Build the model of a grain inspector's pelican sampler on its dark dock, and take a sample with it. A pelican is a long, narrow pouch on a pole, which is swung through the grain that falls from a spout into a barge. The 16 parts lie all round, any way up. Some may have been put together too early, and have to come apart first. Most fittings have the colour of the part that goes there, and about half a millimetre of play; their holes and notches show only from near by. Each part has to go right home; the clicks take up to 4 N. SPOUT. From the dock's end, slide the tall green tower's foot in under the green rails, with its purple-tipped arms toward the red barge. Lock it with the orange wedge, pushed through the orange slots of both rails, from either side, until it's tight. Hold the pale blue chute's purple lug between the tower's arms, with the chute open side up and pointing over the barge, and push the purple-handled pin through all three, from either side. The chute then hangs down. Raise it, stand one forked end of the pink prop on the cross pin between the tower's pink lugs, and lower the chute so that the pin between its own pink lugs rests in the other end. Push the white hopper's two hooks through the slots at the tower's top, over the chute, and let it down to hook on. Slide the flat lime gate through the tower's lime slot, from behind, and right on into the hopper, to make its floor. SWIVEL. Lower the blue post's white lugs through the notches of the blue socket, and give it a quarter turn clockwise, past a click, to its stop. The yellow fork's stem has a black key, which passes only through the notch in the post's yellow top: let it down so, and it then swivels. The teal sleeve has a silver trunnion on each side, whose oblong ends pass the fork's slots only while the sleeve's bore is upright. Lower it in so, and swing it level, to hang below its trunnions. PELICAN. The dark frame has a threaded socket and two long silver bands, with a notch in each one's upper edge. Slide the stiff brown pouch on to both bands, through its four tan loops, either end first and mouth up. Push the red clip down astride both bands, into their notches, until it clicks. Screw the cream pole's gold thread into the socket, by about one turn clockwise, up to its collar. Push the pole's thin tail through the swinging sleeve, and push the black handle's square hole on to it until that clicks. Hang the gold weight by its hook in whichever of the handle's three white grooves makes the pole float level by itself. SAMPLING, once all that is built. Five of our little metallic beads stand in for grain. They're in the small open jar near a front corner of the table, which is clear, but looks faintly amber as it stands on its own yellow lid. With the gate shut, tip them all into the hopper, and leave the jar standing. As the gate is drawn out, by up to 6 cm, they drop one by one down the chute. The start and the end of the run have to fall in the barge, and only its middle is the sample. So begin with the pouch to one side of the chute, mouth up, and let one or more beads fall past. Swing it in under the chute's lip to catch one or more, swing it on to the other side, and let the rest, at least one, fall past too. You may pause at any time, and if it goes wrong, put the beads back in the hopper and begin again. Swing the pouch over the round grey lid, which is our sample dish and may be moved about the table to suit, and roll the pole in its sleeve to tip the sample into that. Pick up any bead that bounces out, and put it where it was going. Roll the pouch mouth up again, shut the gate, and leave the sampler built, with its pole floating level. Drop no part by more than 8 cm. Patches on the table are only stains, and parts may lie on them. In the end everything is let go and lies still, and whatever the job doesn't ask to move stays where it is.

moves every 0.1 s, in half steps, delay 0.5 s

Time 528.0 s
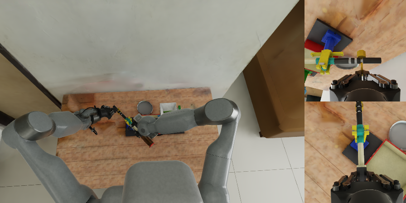C564 R484794339480596519572501570025e572667319 L450785375550570550430500571005e398655296

L500510500
L500510500
L502506500
hold
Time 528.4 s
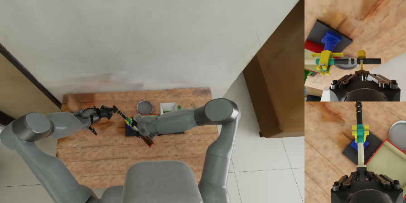C564 R484794339480596519572501570025e572667319 L450785375551570550430500571005e396656296

hold
hold
L502506500
L502510500498500502496
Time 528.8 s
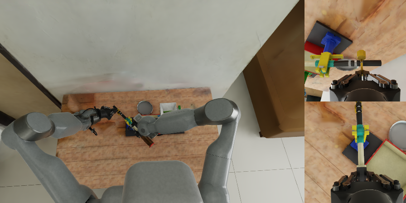C564 R484794339480596519572501570025e572667319 L450787375551570550430500571005e396657296

L502510500
L502504502
hold
hold
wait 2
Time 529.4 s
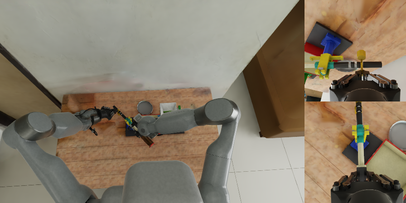C564 R484794339480596519572501570025e572667319 L450788375550571549430500571005e397658297

L498498498500500502514
L498498498500500502512
L498498498500502500510
L496500497
L496500499
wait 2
